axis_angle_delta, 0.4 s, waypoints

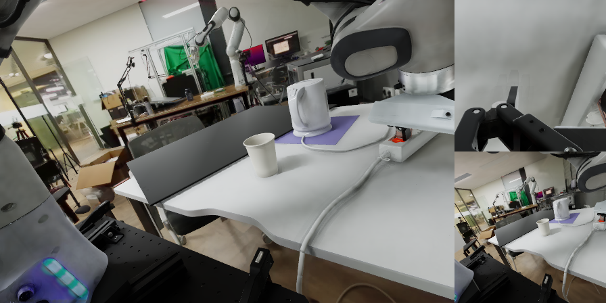R 591 -457 31, 40 -6 -91, 37 92 10, 88. Camera 1 -415 307, 70 63 -34, 56 -78 -29

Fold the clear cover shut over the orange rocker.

position: -0.7 1.0 5.3; rotation: -0.72 0.55 -0.43 6.8; gripper: 8.9
